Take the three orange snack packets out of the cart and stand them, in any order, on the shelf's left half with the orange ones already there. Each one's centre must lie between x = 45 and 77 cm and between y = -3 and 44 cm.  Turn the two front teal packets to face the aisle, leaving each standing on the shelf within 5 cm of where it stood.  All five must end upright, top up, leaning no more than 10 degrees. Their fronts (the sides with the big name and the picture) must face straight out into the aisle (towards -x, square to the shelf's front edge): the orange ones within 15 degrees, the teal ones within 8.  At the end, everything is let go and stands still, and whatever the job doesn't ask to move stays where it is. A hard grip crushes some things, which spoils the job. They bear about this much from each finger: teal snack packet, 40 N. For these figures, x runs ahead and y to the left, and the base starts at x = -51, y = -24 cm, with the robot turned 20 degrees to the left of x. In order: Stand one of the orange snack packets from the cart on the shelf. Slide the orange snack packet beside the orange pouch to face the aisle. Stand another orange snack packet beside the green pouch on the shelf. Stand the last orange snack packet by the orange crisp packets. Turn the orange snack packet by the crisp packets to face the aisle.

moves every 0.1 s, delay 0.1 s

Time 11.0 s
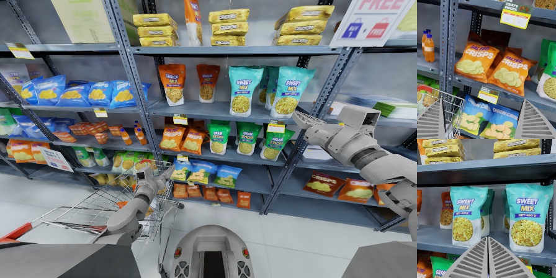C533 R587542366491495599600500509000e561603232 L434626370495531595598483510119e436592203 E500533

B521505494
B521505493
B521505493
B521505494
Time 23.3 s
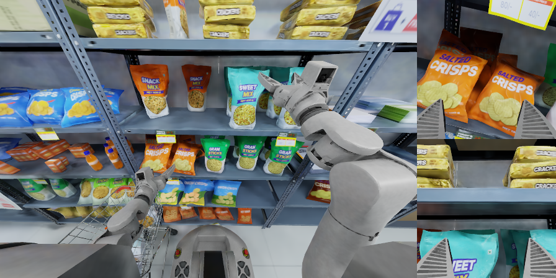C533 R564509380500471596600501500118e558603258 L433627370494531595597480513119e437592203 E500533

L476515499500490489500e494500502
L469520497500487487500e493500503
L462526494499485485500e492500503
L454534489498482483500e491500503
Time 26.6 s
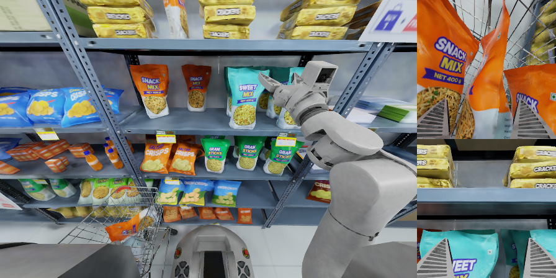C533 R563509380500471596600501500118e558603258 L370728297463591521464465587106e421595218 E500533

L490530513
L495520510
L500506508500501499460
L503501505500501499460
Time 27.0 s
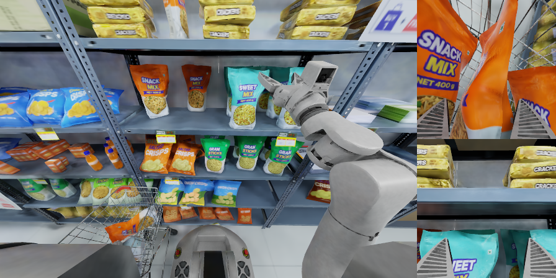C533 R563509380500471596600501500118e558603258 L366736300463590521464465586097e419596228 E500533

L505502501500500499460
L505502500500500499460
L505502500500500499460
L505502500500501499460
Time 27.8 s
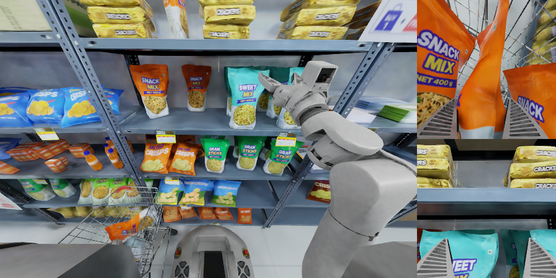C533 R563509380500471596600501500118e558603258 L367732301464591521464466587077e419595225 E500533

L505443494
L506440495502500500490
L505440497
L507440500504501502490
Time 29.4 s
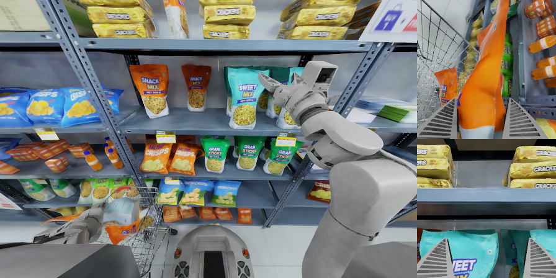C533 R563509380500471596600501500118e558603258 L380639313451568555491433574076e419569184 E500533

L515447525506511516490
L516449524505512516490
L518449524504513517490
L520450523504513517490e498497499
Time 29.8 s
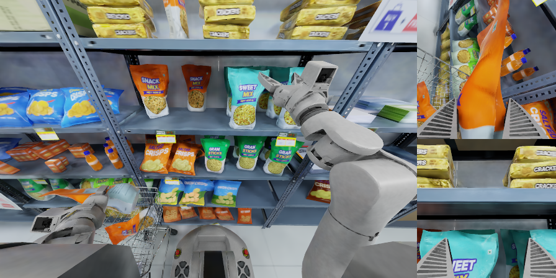C533 R563509380500471596600501500118e558603258 L385618322447552567518430569076e417566183 E500533

L522450523504512517490e500498499
L522452521504512516490
L522453521504512516490
L523454520504512518490e496498502
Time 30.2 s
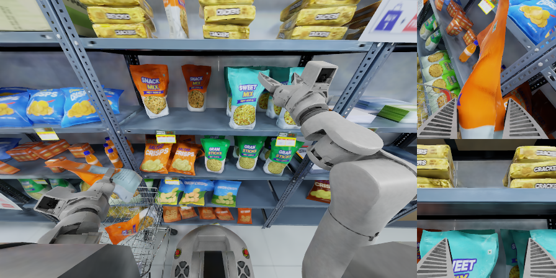C533 R563509380500471596600501500118e558603258 L392599331448536577544434561076e415565183 E500533

L525455520504511518490e498501502
L526457518504510517490
L526456518505511517490
L528456518505511518490
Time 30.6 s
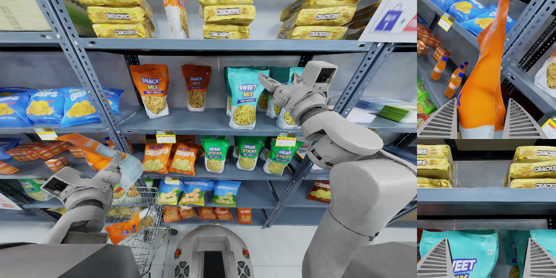C533 R563509380500471596600501500118e558603258 L400582338452519586567445550076e412565185 E500533

L528458516505510518490e492500506
L529458516505510518490e493501507
L529459514505510518490
L530459514506509518490
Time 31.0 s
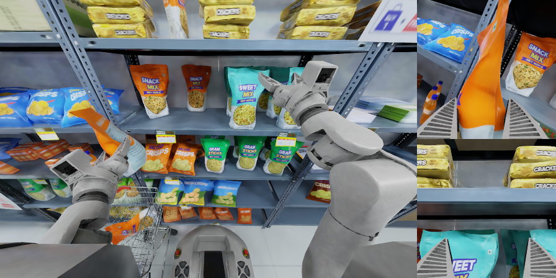C533 R563509380500471596600501500118e558603258 L410565344461503592585462537076e408564188 E500533

L531460514506509518490
L532460513506509518490
L532459512507509518490
L532461511507508519490
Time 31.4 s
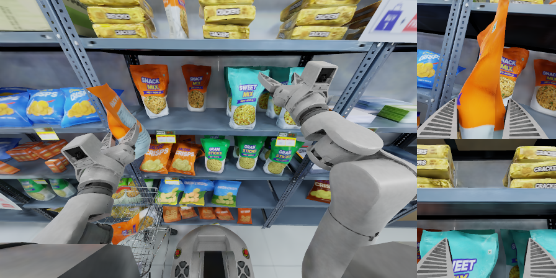C533 R563509380500471596600501500118e558603258 L421550349473487595595482525076e402563193 E500533

L532462510507507519490
L521477506504505511490
L510490501502503504490
L504498500
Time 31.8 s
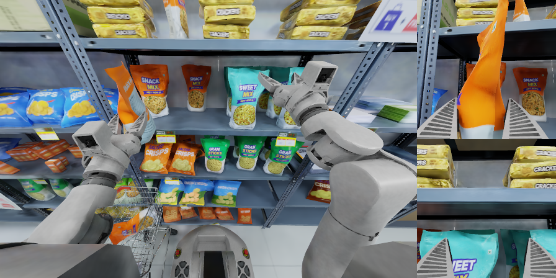C533 R563509380500471596600501500118e558603258 L429539353483476596599500517076e397562199 E500533

L503498500
L503497499
L502498499
L502498499
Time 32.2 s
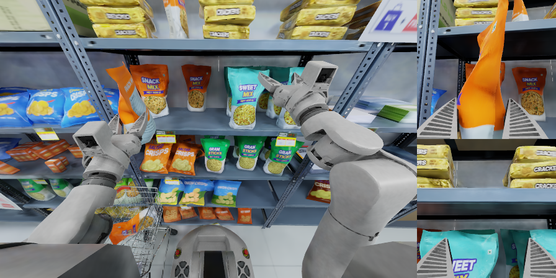C533 R563509380500471596600501500118e558603258 L430539353484476596599500517076e397562199 E500533

L501498500
hold
hold
hold
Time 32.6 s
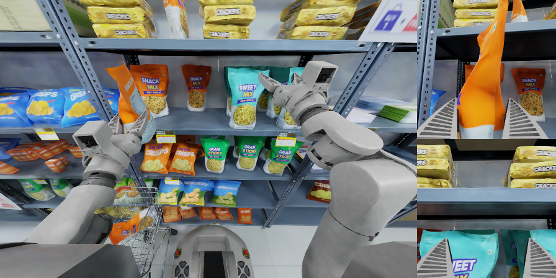C533 R563509380500471596600501500118e558603258 L430538353484476596599500516076e396563201 E500533

hold
L510499510500499500490
L520498520499498500490
L525493525500497501490
L525490525502497500490e514548558
L524490526502497501490e525549555
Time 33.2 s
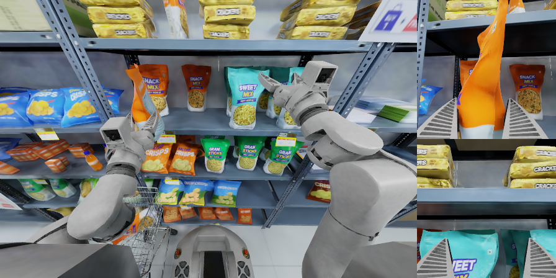C533 R563509380500471596600501500118e558603258 L439540360482478596598500519076e396574216 E500533

L520492527502496500490
L511492518502497500490
L511492518501497500490e530526529
L518498523500497500490e541531533
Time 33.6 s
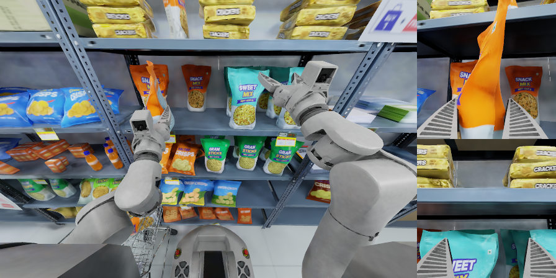C533 R563509380500471596600501500118e558603258 L447538369479476595598500522076e405588235 E500533

L518500523
L515497524500497500490
L518499527500496500490e542517535
L515498525500496500490e543516526
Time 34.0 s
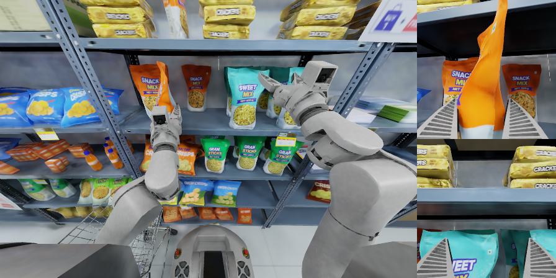C533 R563509380500471596600501500118e558603258 L454538378476477594597501525075e418597248 E500533

L514501527500496499490
L514502531500496499490
L511500527500496499490e535504522
L508498528500496499490e537503519
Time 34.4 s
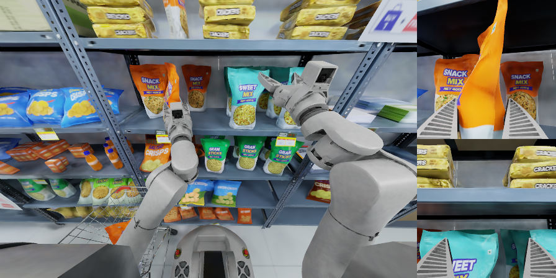C533 R563509380500471596600501500118e558603258 L459538389471477593595501530075e431600259 E500533

L509503532500496499490
L508501530500496499490
L505500523500496499490e525498515
L504501518e523499507
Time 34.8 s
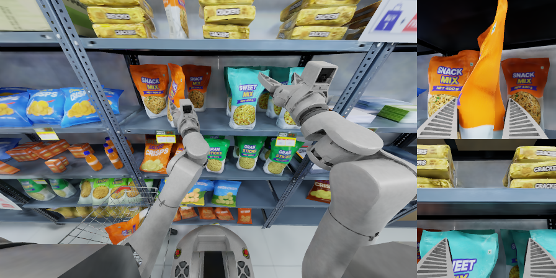C533 R563509380500471596600501500118e558603258 L462539400465477591593500536075e442600267 E500533

L504504516500499499490
L503503513
L502501510501498500490
L501500505e514501498
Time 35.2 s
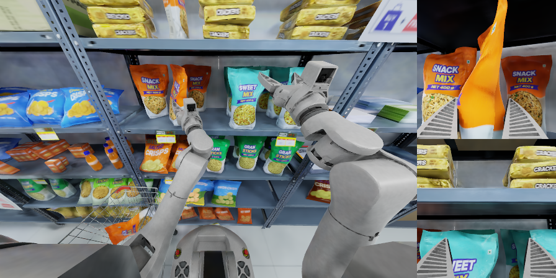C533 R563509380500471596600501500118e558603258 L463541406463477590593500538075e448600270 E500533

L501501503e514502494
L502506503
L502507504
L502505504
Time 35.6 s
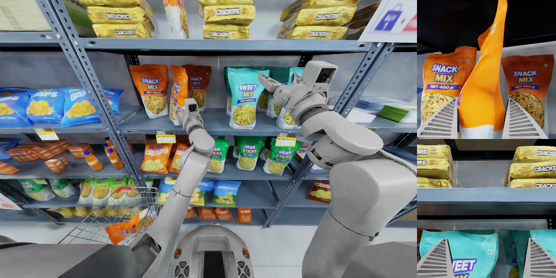C533 R563509380500471596600501500118e558603258 L463541408462477590592500539075e451600270 E500533

L502504504
L502504503
L501503502e505501497
L501503501e505501496
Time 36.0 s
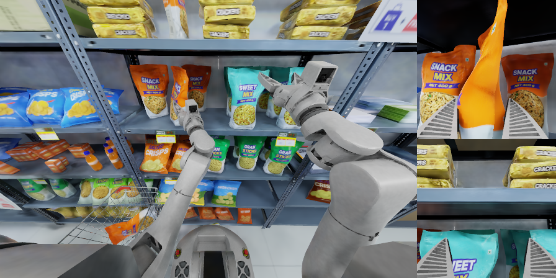C533 R563509380500471596600501500118e558603258 L463542409462476589592500539075e451600270 E500533

L502503500
L502503501
L502502501
L502502500
L501502500
L501502500
L501502501
L501502500
L501502500
L501502500499501500536
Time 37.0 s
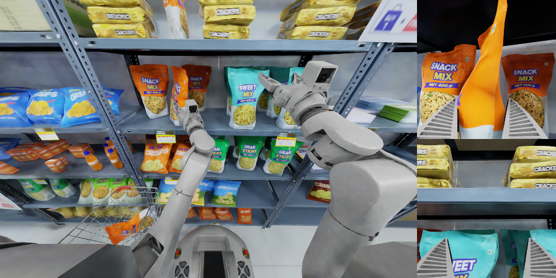C533 R563509380500471596600501500118e558603258 L463542409462476589592500539075e452600270 E500533

L501501500499501500536
L500501501500500500531
L499501500500500500506
hold
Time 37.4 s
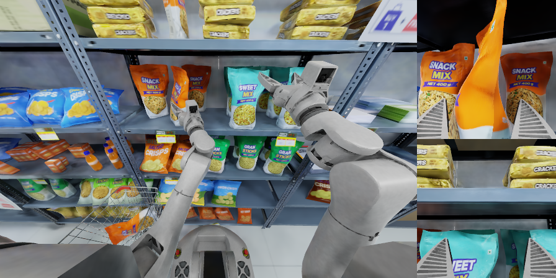C533 R563509380500471596600501500118e558603258 L463543409463477590592500539109e452600269 E500533

hold
hold
L503509489497503499500
L507518477495505499500
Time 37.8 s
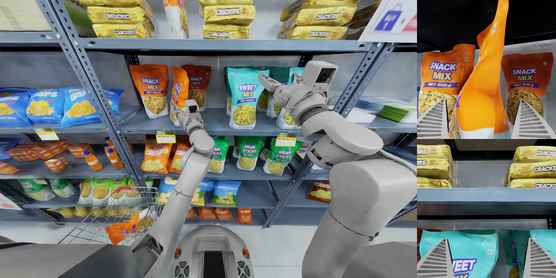C533 R563509380500471596600501500118e558603258 L463543409463477590593500538109e452600268 E500533

L506527479491509498494
L503532488488512497494
L502528494489512497493
L506526497490511498500
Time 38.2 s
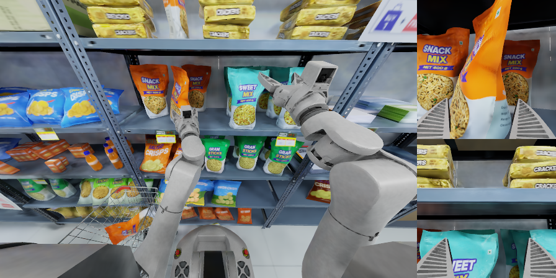C533 R563509380500471596600501500118e558603258 L465553403475490596597500525102e449603259 E500533

L514515502494507499500
L520505506498503500500
L527502510500504500500
L527501511500504500500
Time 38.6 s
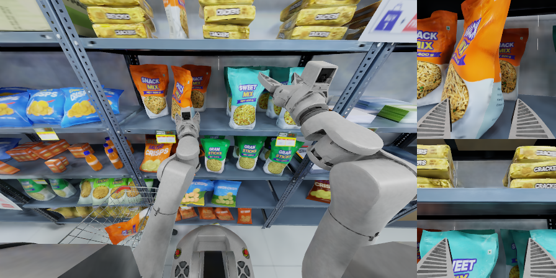C533 R563509380500471596600501500118e558603258 L471558404483497599599500517100e448603258 E500533

L528499512500504500500
L528499514500504500500
L525499516500504500500
L525498517500505500500
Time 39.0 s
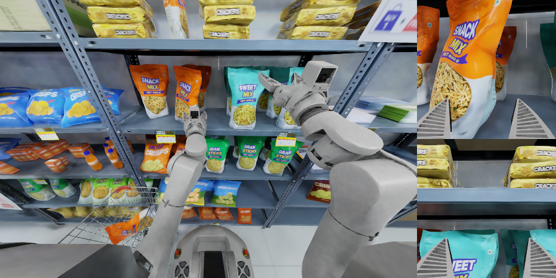C533 R563509380500471596600501500118e558603258 L480558409488497599599501512100e450602263 E500533

L524498519501505499500e499494520
L522498521501505499500
L518498522500504500500
L516498523500504500500
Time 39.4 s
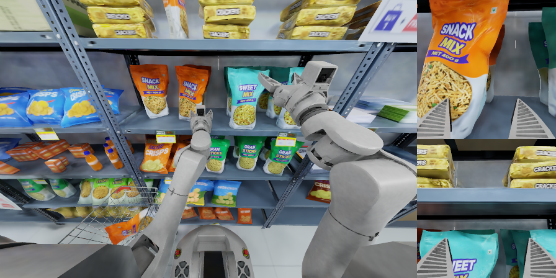C533 R563509380500471596600501500118e558603258 L488559417494497600600500506100e450599270 E500533

L514498525500504500500
L512498526501504500500
L508498516
L503498505
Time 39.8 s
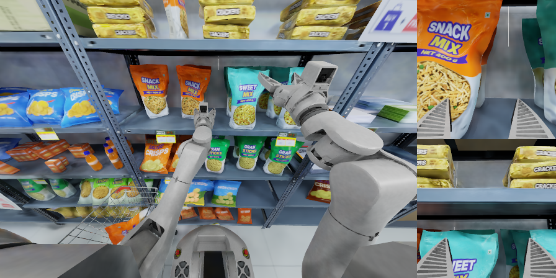C533 R563509380500471596600501500118e558603258 L493559426499497600600500501100e451597277 E500533

L497486483500500500507
L492474465500500500507
L488470456500500500511e492506487
L486471455500499501507e492504489
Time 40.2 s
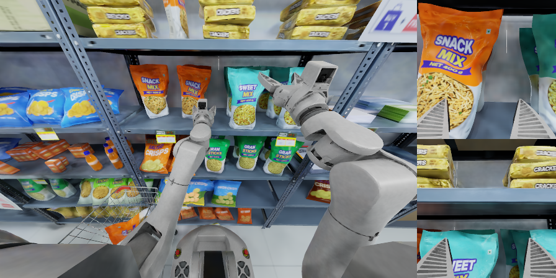C533 R563509380500471596600501500118e558603258 L492552418500497600600499500107e450598275 E500533

L488471455500500501511
L488471456500500500508
L492483474500500500505
L496494491
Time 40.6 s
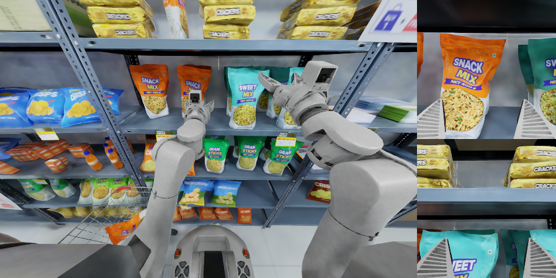C533 R563509380500471596600501500118e558603258 L488540401500497600600500500118e449599272 E500533

L498500499
hold
hold
L497502500e500501498
L490506500499499498500e496502494
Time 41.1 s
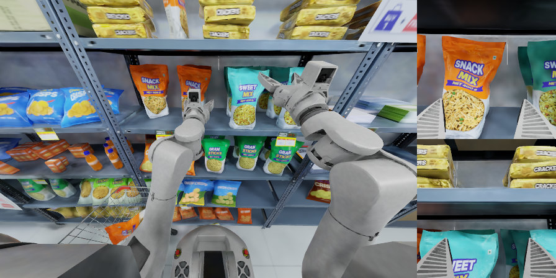C533 R563509380500471596600501500118e558603258 L487540400500497600600500500119e449599271 E500533

L481511500499498495500e491504488
L473516498498498492500e486506481
L464521496498497491500e482507475
L456523493498496490500e478507469
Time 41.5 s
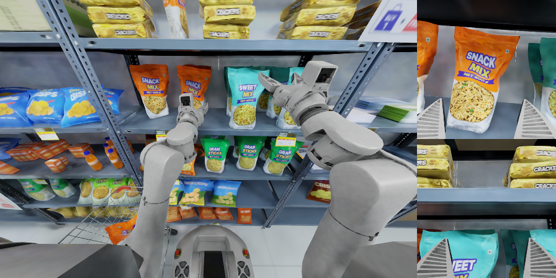C533 R563509380500471596600501500118e558603258 L478545400497500600600492503119e445601266 E500533

L450526489497495489500e476505464
L445527485497494488500e474503461
L442525481498493487500e472500457
L440524476498492487500e471497454
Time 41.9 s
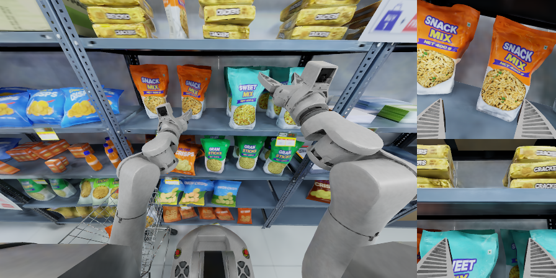C533 R563509380500471596600501500118e558603258 L457555395490504599596476511119e435602251 E500533

L440521472497492487500e471493454
L442518470497493488500e472489454
L446513468498493488500e473485454
L451511468498493489500e474482456
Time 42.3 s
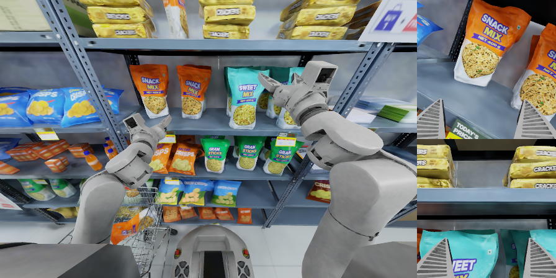C533 R563509380500471596600501500118e558603258 L433562384481510598589459522119e424599234 E500533

L458509469498494490500e476480460
L465507470497494491500e479479465
L471506473497495492500e482480470
L477503477498497493500e485481474
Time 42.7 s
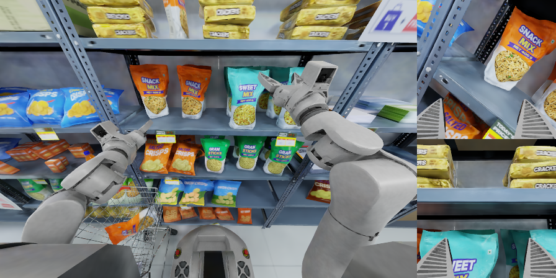C533 R563509380500471596600501500118e558603258 L416565372474516595580448530119e415592218 E500533

L483503482498497494500e488483479
L489502486498498496500e490487487
L494500492e494492492
L497501497e498497497
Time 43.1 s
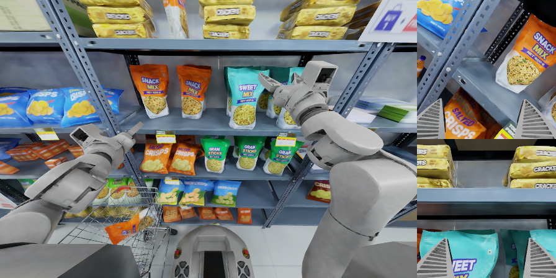C533 R563509380500471596600501500118e558603258 L410566365473520594575444534119e411586211 E500533

hold
hold
hold
hold
hold
